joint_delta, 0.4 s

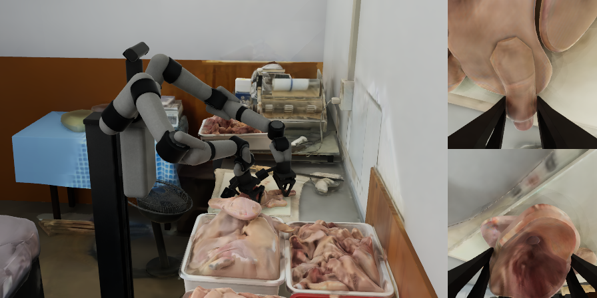R joints -47 40 -63 -108 -116 -59 -10, 408 -43 41, 21 27 -94, -77 63 1, 80. L joints -52 14 -52 -57 -52 -38 -68, 536 70 23, 7 3 -100, -35 94 0, 35. Camera 509 -1748 861, -11 93 -34, 99 12 0

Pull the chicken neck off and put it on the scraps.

R500500501500500500498459 L485461555580443453515465
